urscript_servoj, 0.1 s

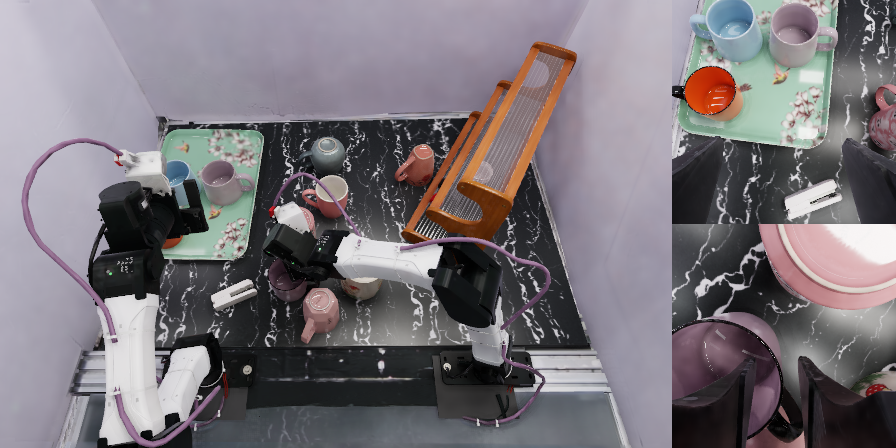R joints 68 113 85 -31 23 31, 228 109 81, 55 29 -78, 49 -87 2, 34. L joints 9 46 62 -45 3 1, 248 336 284, 88 9 -46, 10 -99 1, 88. Camera -179 20 953, 50 1 -86, 0 -100 -1
servoj([1.1830, 1.9660, 1.4915, -0.5396, 0.4011, 0.5488]) # right
rq_move(158) # right
servoj([0.1567, 0.7998, 1.0885, -0.7775, 0.0533, 0.0242]) # left
rq_move(2) # left

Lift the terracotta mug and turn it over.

servoj([1.1893, 1.9212, 1.5106, -0.5904, 0.4002, 0.5665]) # right
rq_move(160) # right
servoj([0.0036, 0.8144, 1.0463, -0.6695, -0.1137, -0.0513]) # left
rq_move(0) # left
